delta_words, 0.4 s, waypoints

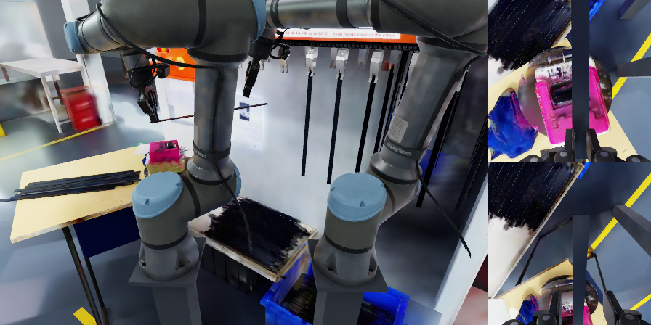R 2 239 958, -28 96 -1, 0 -1 -100, 40. L -316 323 958, 14 99 0, 0 0 -100, 14. Camera 577, -1 46 89, 100 2 0

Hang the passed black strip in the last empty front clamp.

R left 3 down 11 open 1 L left 1 near 1 tipaway 0 close 14
